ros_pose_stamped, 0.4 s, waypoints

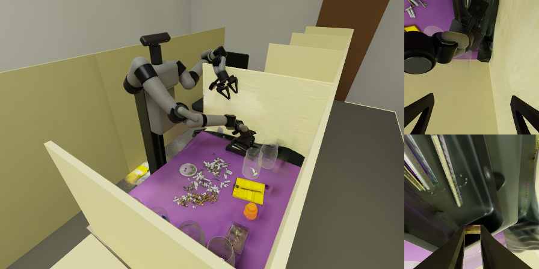R 509 169 44, 35 20 -91, 33 89 32, 17. L 360 172 343, 57 3 -82, -2 100 3, 89. Camera 785 -761 769, -46 69 -56, 83 56 0
right_pose: {position: {x: 0.5095, y: 0.1689, z: 0.0443}, orientation: {x: 0.194, y: 0.959, z: 0.134, w: 0.158}}
right_gripper: {position: 0.0170}
left_pose: {position: {x: 0.3596, y: 0.1725, z: 0.3430}, orientation: {x: -0.003, y: 0.954, z: 0.015, w: 0.300}}
left_gripper: {position: 0.0887}

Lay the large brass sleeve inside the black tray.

right_pose: {position: {x: 0.5106, y: 0.1737, z: 0.0170}, orientation: {x: 0.193, y: 0.959, z: 0.139, w: 0.155}}
right_gripper: {position: 0.0000}
